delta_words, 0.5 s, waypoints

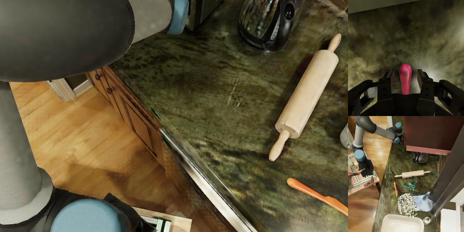R -125 776 560, 0 100 0, 66 0 -75, 40. Camera 798, 0 94 35, 100 0 0

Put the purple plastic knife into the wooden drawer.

R left 100 up 1 near 88 tipaway 0 open 1
